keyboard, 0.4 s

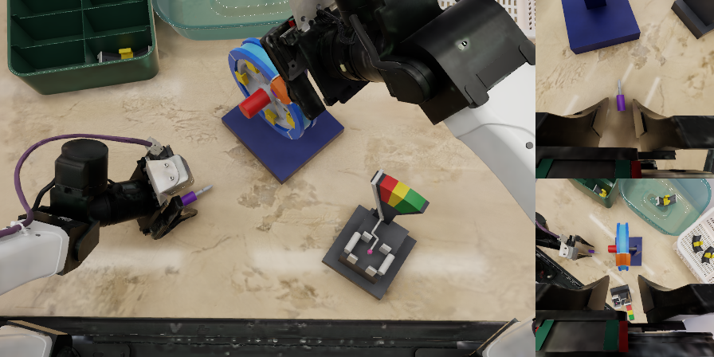R 46 559 323, -44 75 49, 74 0 67, 60. L -137 829 262, 77 52 37, 42 1 -91, 47. Camera 848, -1 94 33, 100 1 0

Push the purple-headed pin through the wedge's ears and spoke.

L> x3
